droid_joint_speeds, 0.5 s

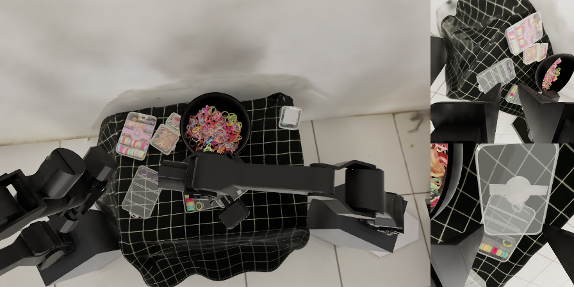R joints 17 124 101 -69 -1 135, 89 -1 41, -2 -4 -100, -85 -53 4, 78. L joints 8 49 47 -62 0 -96, 118 237 142, 27 -36 -89, 60 -66 45, 24. Camera -2 6 829, 27 -2 -96, -9 -100 0

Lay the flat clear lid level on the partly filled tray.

[0.02, 0.15, 0.23, -0.06, -0.01, 0.35, 0.16, 0.00, 0.00, 0.00, 0.00, 0.00, 0.00, 0.72]
